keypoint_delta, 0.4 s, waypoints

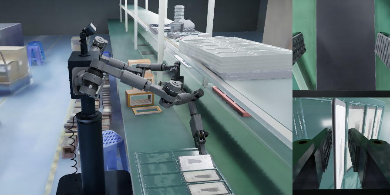R 286 774 1302, 11 62 -78, 9 -78 -62, 20. L 253 800 2237, 8 90 42, 96 5 -28, 79. Camera 829, 0 34 94, 100 0 0

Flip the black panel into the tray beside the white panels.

R501496487495528538497532521 L500498502506498500497500502
